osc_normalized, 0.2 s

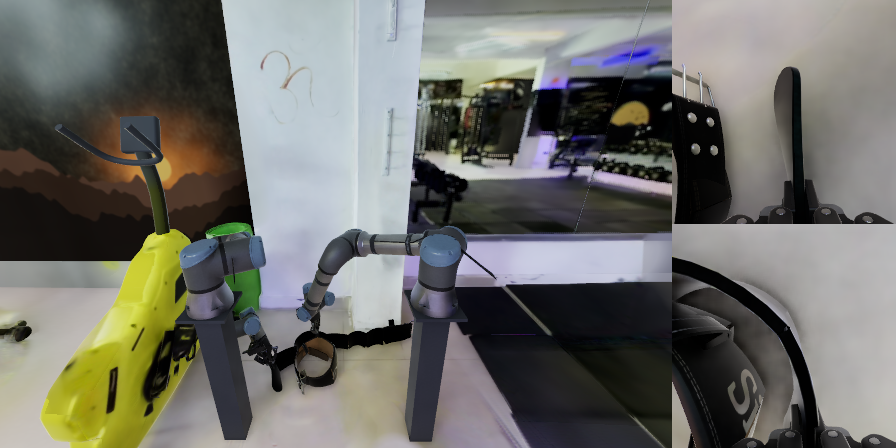R 461 80 86, -9 -12 -99, 98 -17 -7, 9. L 243 293 84, -25 -39 -88, -15 92 -37, 10. Camera -740 -78 1212, 94 2 -34, 2 -100 -2

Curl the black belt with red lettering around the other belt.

[0.000, 0.000, 0.000, 0.000, 0.000, 0.000, 1.00, 0.002, -0.010, -0.001, 0.002, -0.007, 0.080, 1.00]
